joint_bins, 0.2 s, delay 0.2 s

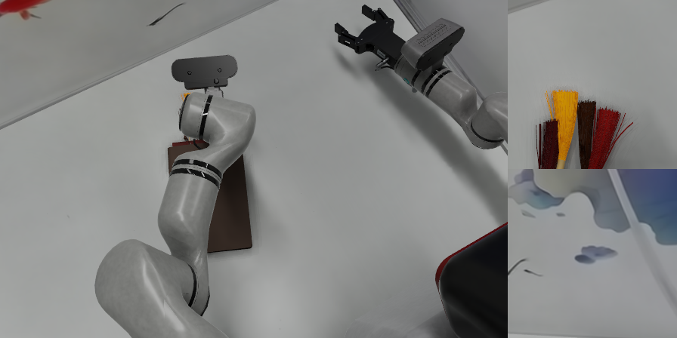R joints 3 122 -94 -72 -71 -6 81, 517 -244 94, 96 12 -27, 12 -99 1, 64. L joints -63 -108 120 48 131 61 -199, 476 74 19, 32 -14 -94, -40 -92 0, 28. Camera 169 172 806, 24 -13 -96, -48 -88 0

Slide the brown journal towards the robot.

128 128 128 128 128 128 128 255 133 132 128 131 127 127 129 110
